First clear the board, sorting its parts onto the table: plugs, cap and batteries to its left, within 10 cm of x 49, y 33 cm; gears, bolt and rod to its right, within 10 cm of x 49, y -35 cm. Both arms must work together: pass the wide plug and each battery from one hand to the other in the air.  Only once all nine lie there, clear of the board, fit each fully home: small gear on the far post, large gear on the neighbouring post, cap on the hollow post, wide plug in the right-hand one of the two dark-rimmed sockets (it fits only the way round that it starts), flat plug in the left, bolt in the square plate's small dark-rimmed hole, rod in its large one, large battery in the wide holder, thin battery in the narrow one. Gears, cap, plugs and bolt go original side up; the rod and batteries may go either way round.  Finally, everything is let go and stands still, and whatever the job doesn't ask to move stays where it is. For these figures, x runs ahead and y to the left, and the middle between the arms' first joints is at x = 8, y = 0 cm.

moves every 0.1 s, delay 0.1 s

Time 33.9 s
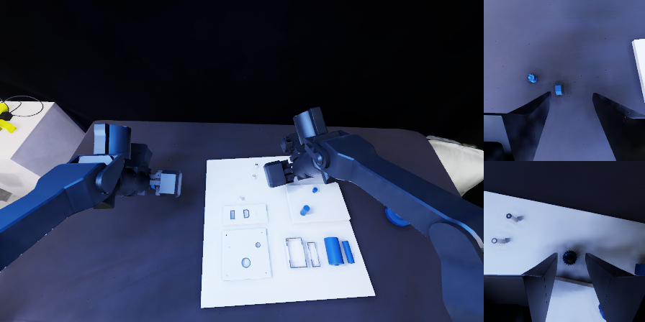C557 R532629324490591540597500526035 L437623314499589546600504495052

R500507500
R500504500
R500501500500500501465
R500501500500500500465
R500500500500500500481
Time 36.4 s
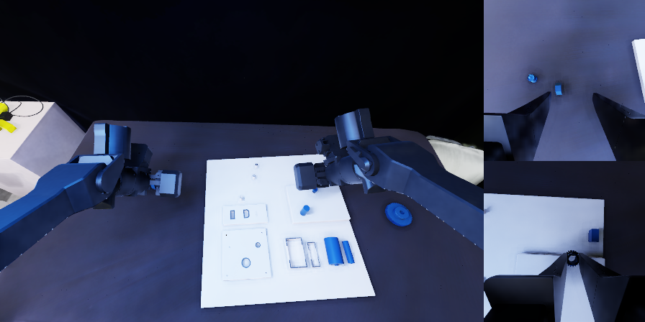C557 R557623315498591540600500506012 L437623314499589546600504495052

R572516459500519500490
R562515458500517500490
R545513463500513500490
R527509475500508500490
R510504489500504500490
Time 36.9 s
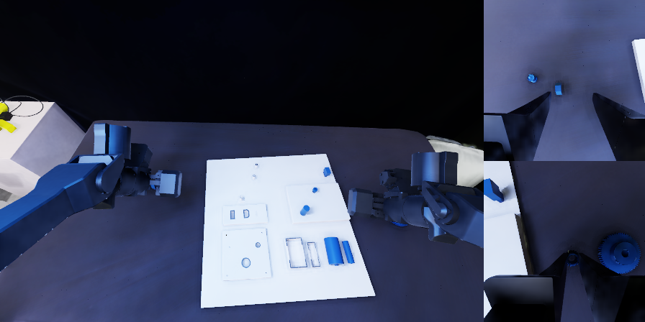C557 R584629296508591540598500480012 L437623314499589546600504495052

R502500498
hold
hold
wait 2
R500506500
R500511500
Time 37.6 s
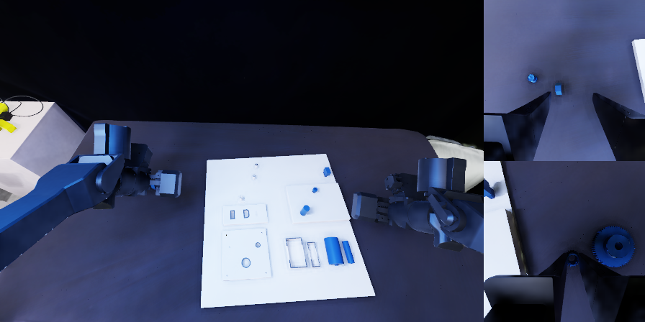C557 R584630296509591540598500479012 L437623314499589546600504495052

R500509499
R500504499
R500503500
R500503500
R500504499
